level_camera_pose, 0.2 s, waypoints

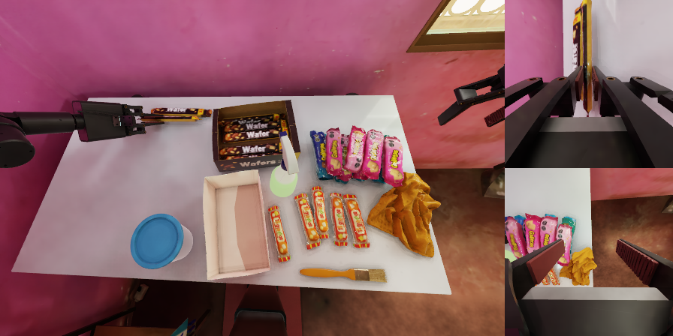R 439 398 268, 1 100 3, 100 -1 -8, 85. L -342 542 413, 42 72 55, -3 62 -79, 14. Camera 582, -5 92 39, 100 5 0
R610600317501600503600499492085 L414636353542572555497562421014

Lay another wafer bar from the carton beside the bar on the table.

R609600317 L415638353542572555497562422028
